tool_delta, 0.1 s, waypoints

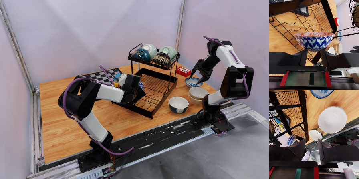R 337 592 923, -33 88 35, 78 46 -42, 48. L 22 652 847, 14 48 86, 77 -60 21, 49. Camera 775, 0 58 81, 100 0 0

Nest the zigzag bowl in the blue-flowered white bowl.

R460479486499487499501 L473537479478502534487
